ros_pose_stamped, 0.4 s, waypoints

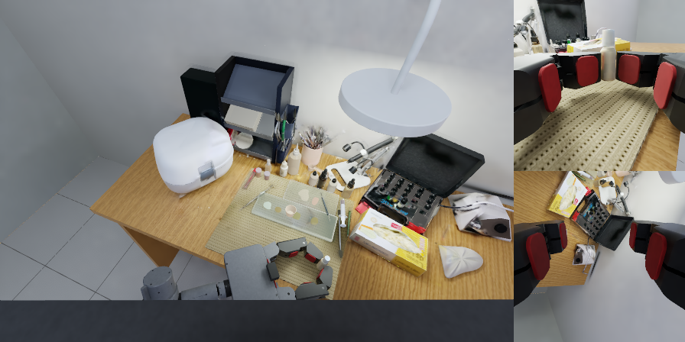R 342 -504 479, 59 0 -81, 81 2 59, 106. L 401 -198 44, 28 -96 -8, -96 -28 -9, 2. Base. Head 0 50. Camera 136 2 758, 65 0 -76, 0 -100 0
right_pose: {position: {x: 0.3421, y: -0.5044, z: 0.4792}, orientation: {x: 0.664, y: 0.680, z: 0.217, w: 0.224}}
right_gripper: {position: 0.1060}
left_pose: {position: {x: 0.4014, y: -0.1980, z: 0.0437}, orientation: {x: 0.568, y: -0.464, z: 0.562, w: 0.383}}
left_gripper: {position: 0.0022}
base: {forward: 0.0000, left: 0.0000, turn_left: 0.000}
head: {pan: 0.000, tilt: 0.867}

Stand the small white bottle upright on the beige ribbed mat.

right_pose: {position: {x: 0.3422, y: -0.5043, z: 0.4792}, orientation: {x: 0.664, y: 0.680, z: 0.216, w: 0.223}}
left_pose: {position: {x: 0.3974, y: -0.2076, z: 0.0252}, orientation: {x: 0.568, y: -0.440, z: 0.574, w: 0.394}}
left_gripper: {position: 0.0000}
base: {forward: 0.0000, left: 0.0000, turn_left: -0.001}
head: {pan: 0.000, tilt: 0.865}
